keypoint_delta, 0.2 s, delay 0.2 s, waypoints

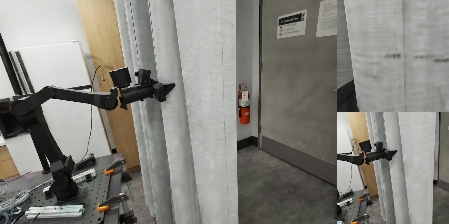R -15 112 705, 91 -6 42, 42 11 -90, 55. Camera 470, -5 31 95, 99 16 0

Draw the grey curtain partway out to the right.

R500501501505503491496500506
